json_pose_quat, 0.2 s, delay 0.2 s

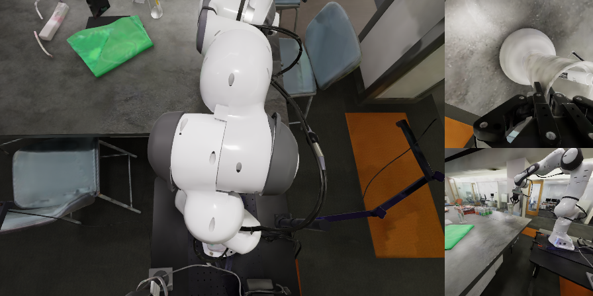R 576 -111 227, 17 10 -98, 84 51 19, 10. Camera -14 -14 903, 31 -2 -95, -6 -100 0
{"arm": {"position": [0.576, -0.111, 0.227], "rotation": [0.047, 0.489, 0.867, 0.086], "gripper": 0.010}}

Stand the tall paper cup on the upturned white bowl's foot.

{"arm": {"position": [0.576, -0.112, 0.208], "rotation": [0.053, 0.488, 0.866, 0.093], "gripper": 0.000}}
